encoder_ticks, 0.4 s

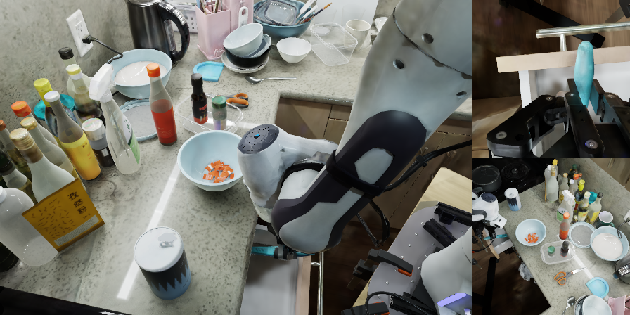R joints 50 12 -20 -152 10 146 -3, 300 157 -13, -27 -13 -95, -41 91 -1, 20. Camera 178 492 666, 44 -50 -74, -75 -66 0
2614,2183,1817,322,2160,3715,2016,20

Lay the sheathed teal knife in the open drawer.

2516,2287,1969,304,2357,4023,1864,0
